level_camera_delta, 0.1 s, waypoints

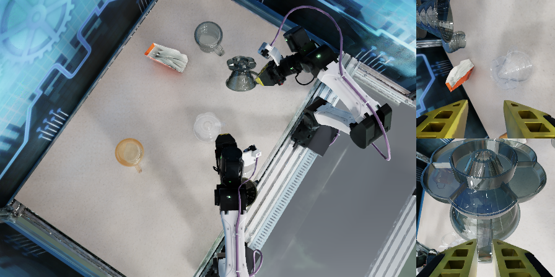R 184 1192 387, -75 64 -16, 36 60 72, 13. L 63 1171 171, -6 68 73, 12 73 -67, 37. Camera 1394, 1 99 15, 100 -1 0

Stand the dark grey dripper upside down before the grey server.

R522555543543497505487 L515535483458487479501
